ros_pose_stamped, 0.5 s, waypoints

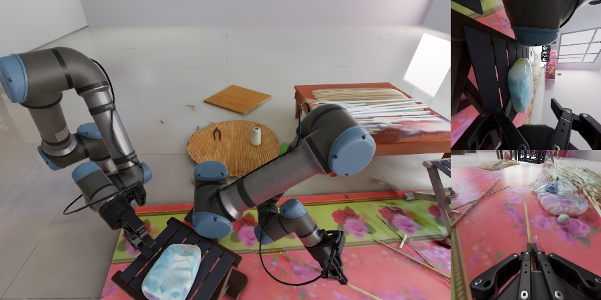R -2 -791 60, -13 -73 -67, -99 11 7, 8. L -308 -285 304, -19 -91 -37, -7 -36 93, 88. Camera -538 -625 908, 71 37 -60, 46 -89 0
right_pose: {position: {x: -0.0018, y: -0.7910, z: 0.0601}, orientation: {x: 0.620, y: -0.672, z: 0.245, w: 0.322}}
right_gripper: {position: 0.0078}
left_pose: {position: {x: -0.3082, y: -0.2855, z: 0.3040}, orientation: {x: 0.822, y: -0.083, z: -0.059, w: 0.560}}
left_gripper: {position: 0.0876}

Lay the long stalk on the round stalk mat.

right_pose: {position: {x: -0.0022, y: -0.7919, z: 0.0719}, orientation: {x: 0.619, y: -0.672, z: 0.247, w: 0.322}}
right_gripper: {position: 0.0002}
left_pose: {position: {x: -0.3053, y: -0.2711, z: 0.3079}, orientation: {x: 0.823, y: -0.084, z: -0.058, w: 0.558}}
